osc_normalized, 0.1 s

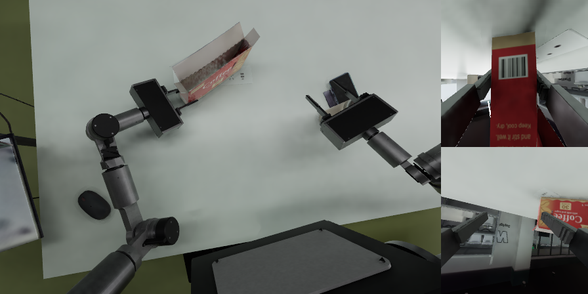R 476 -320 170, 85 18 -50, -29 94 -15, 84. L 580 62 38, 33 -82 -47, 94 34 6, 47. Base. Camera 342 104 723, 6 -15 -99, -22 -97 13

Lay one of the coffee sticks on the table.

[0.006, 0.005, -0.009, -0.009, 0.021, 0.001, -0.84, 0.011, 0.016, 0.017, 0.034, -0.062, -0.022, 0.11, 0.000, 0.000, 0.000]
